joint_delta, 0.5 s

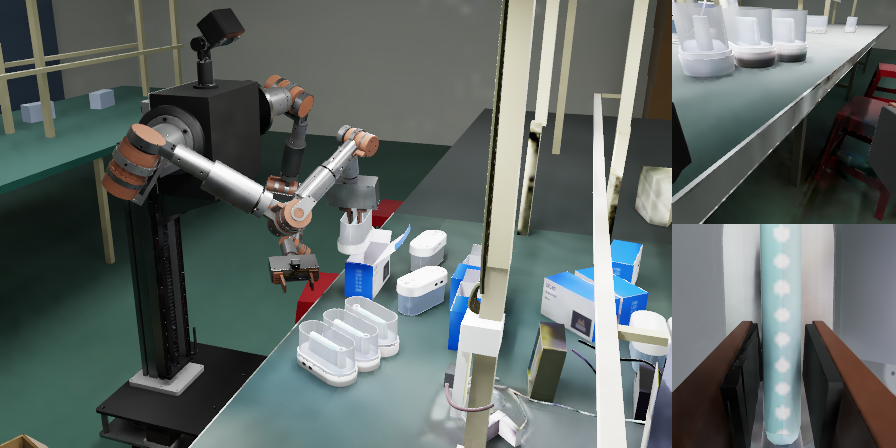R joints -33 101 50 -74 44 103 -27, 363 89 239, -2 35 -94, 100 8 1, 18. L joints -69 -80 147 -92 144 18 -136, 218 5 46, 51 -85 -12, -85 -52 1, 72. Camera 950 -1674 906, -32 88 -34, 94 34 0

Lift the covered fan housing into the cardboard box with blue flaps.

R541582468700463374495482
